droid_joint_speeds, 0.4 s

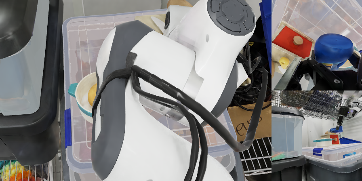R joints -10 1 -1 -110 22 130 -66, 646 -75 379, 38 22 -90, -66 74 -10, 72. Camera 146 -5 1009, 61 -4 -79, -6 -100 0

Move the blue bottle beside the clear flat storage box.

[-0.06, -0.06, -0.07, -0.13, -0.10, -0.02, -0.09, 0.63]
